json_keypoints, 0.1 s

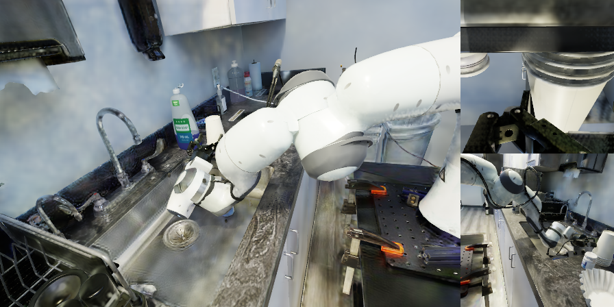R 708 -192 81, 2 -94 35, 100 2 -1, 87. Camera 286 526 430, 39 -79 -47, -92 -37 -14
{"arm": {"points": [705.6, -79.8, 39.0, 654.8, -193.4, 81.1, 761.6, -191.2, 80.4]}}

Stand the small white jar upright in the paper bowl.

{"arm": {"points": [683.1, -46.5, 67.4, 641.1, -165.2, 105.3, 747.5, -157.6, 95.4]}}
